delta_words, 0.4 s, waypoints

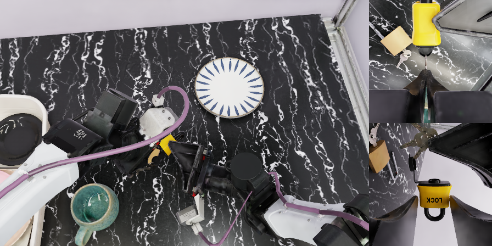R -29 705 252, -93 20 32, -21 -98 -2, 47. L -99 712 231, 47 86 21, 57 -11 -81, 2. Camera 847, -1 91 42, 100 1 0

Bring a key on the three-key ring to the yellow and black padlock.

R right 2 down 4 away 3 cw 1 tipright 1 close 46 L right 9 down 22 away 7 tipaway 11 tipright 15 close 2
